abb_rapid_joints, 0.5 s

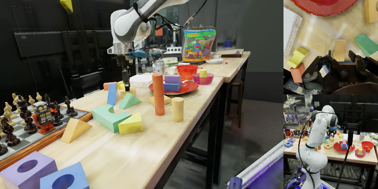R joints 7 33 19 -91 -12 122 -32, 637 261 50, 0 0 -100, -88 48 0, 62. Camera -72 596 275, 82 -48 -32, -52 -85 -8
MoveAbsJ [6.6,32.5,18.9,-91.5,-12.1,122.0,-32.0], vmax, fine, tool0;
g_MoveTo 62.0;

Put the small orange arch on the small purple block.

MoveAbsJ [6.9,33.6,18.7,-92.1,-12.6,123.6,-31.7], vmax, fine, tool0;
g_MoveTo 61.3;
